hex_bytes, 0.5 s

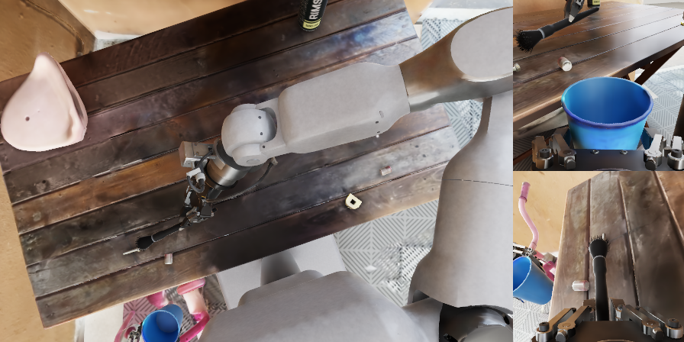R -184 738 -53, -54 63 -56, -29 49 82, 15. L -231 814 -286, 43 42 80, 88 -1 -47, 74. Camera 800, -2 100 9, 100 2 0

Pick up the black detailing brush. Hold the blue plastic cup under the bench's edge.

800800800800800800FFF5B8A4BC8C6958368C0A1A
